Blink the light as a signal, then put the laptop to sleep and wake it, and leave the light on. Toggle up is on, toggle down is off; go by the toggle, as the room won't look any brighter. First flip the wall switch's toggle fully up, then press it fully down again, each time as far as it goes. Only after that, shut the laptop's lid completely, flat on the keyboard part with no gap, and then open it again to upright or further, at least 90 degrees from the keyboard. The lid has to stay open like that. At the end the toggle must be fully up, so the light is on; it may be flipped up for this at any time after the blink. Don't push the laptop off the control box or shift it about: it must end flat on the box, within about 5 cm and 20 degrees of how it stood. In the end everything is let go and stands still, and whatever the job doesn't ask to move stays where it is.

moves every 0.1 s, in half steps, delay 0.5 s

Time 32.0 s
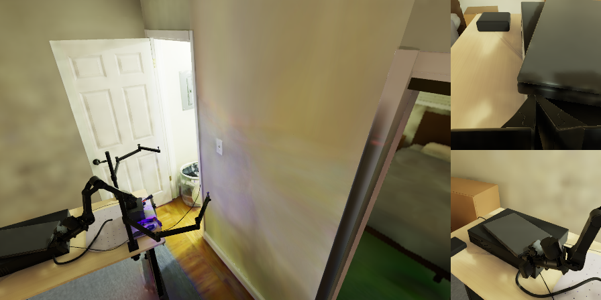C528 R236790483418538457454500589000

R490488497
R492480494
R490472497
R493466498
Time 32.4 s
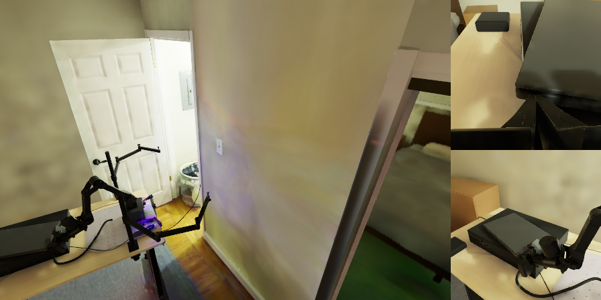C528 R235789483418539458454500589000

R492460496
R492460496
R493472498
R493482498
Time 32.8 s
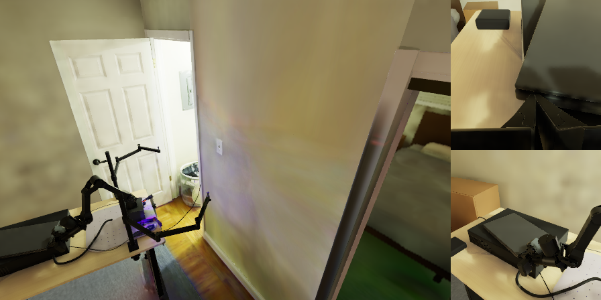C528 R234789482419540458454500589000

R493486498
R495488498
R494488500
R493488498
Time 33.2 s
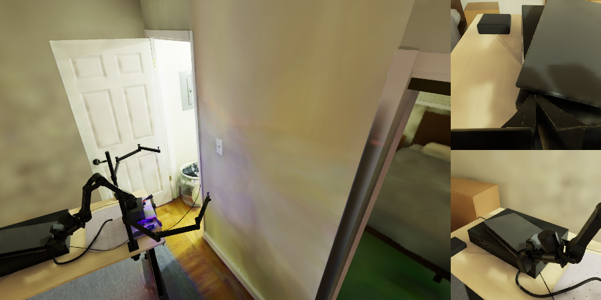C528 R234784482419541457453500588000

R495488498
R496490499
R498496501
R498496501
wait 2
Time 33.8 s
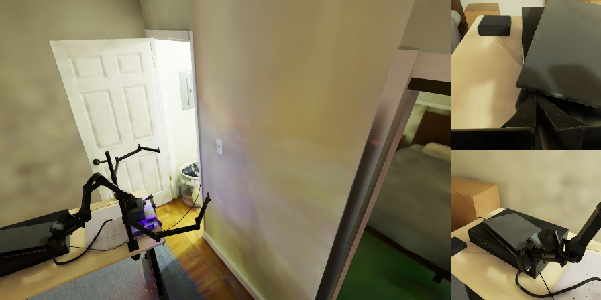C528 R234783482419540457453500588000

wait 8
R498508501496502506500
R498516501493504511500
R496514499494502508500
R497514497
R498500501
R499484504501500502500
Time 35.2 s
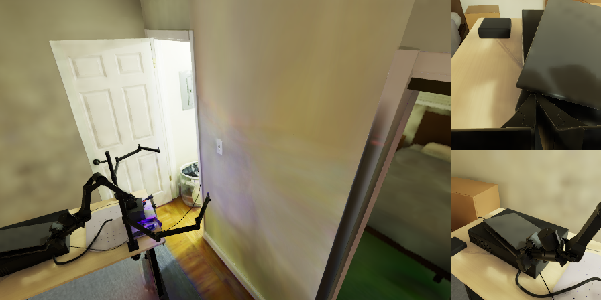C528 R234783482419540457453500588000

R500474506
R500472506
R500470506499502503500
R500472506
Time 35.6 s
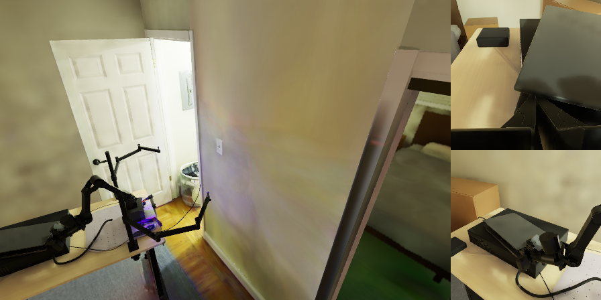C528 R232784481416533457455501589000

R500470506499502503500
R499476504
R498478507499500503500
R499474509
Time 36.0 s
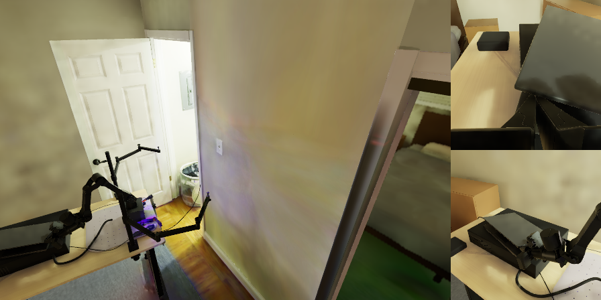C528 R232780482416532457455501589000

R499472509498500505500
R499472509
R500472511499502503500
R498472511499502503500
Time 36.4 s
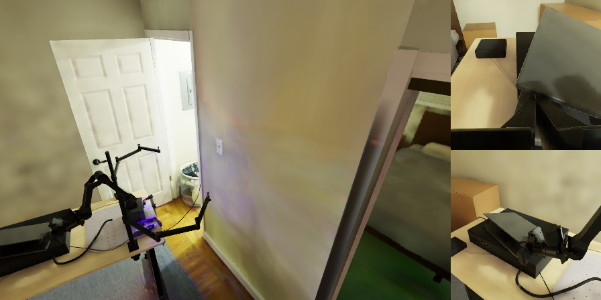C528 R232774484414531458456500590000

R498472511
R500480506499500503500
R499478509499502503500
R498478513
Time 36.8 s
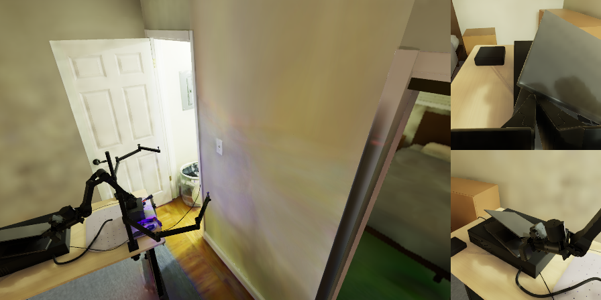C528 R231768486414528458457500590000

R497474516500502500500
R497478516500504500500
R498476513
R497476516
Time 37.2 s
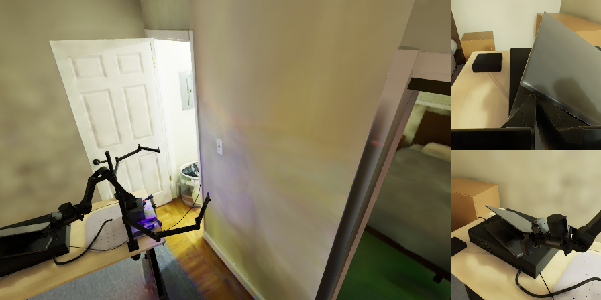C528 R230763488412526459458500591000

R497476516500502500500
R498482511
R498482513500504500500
R496480518
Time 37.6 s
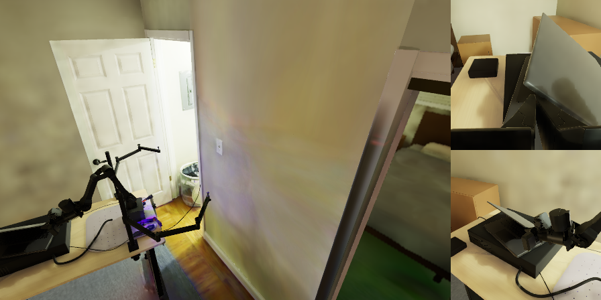C528 R230759490412525461459500591000

R495480521500504500500
R496480520
R495482521500504500500
R495480521500506500500
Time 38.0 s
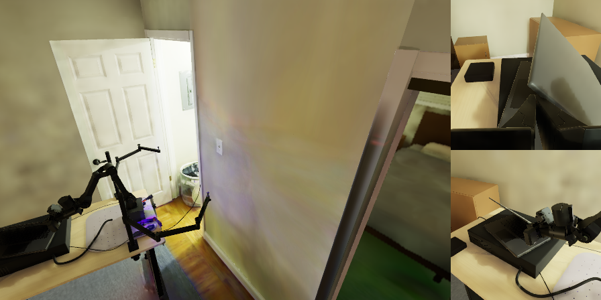C528 R229754493411525463461500592000

R495480521
R497486516501504497500
R496486518500504500500
R495486521500506500500
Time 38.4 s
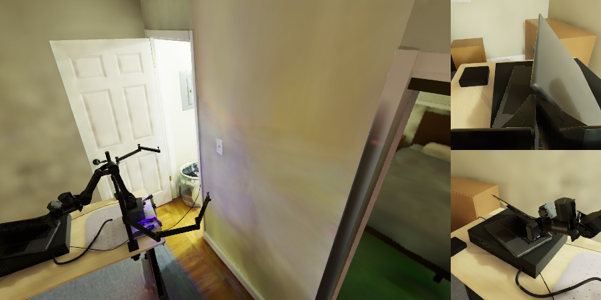C528 R228749497410525465464501593000

R494484525500506500500
R494486525500506500500
R492486526
R494486525501506497500
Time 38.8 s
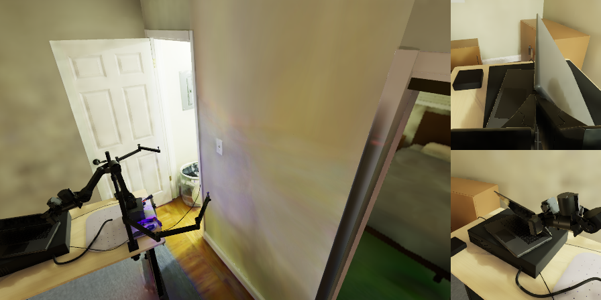C528 R227746501409525468467500594000

R494486525501506497500
R496488518
R495492521
R493494523
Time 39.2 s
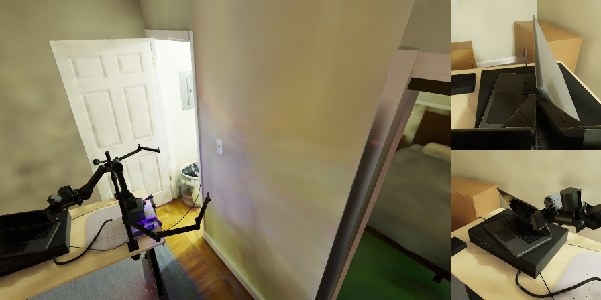C528 R226743505408524471470500595000

R493494528
R492494526
R493492528
R493492528
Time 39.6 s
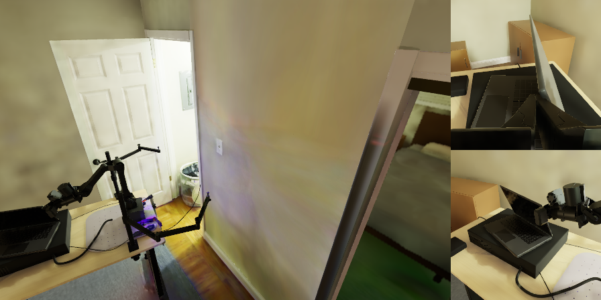C528 R224739510407525474473500596000

R493494528
R495494521
R495498521
R493496523
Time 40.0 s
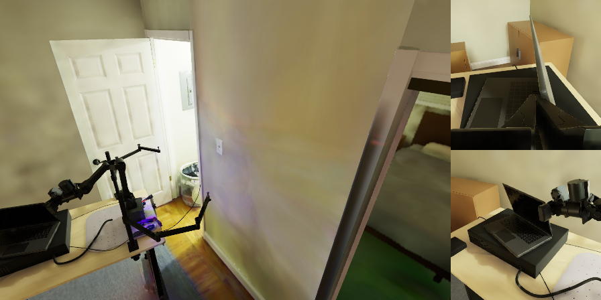C528 R223737516407525474473501596000

R493496528501500502500
R493500528
R493500530
R493500530
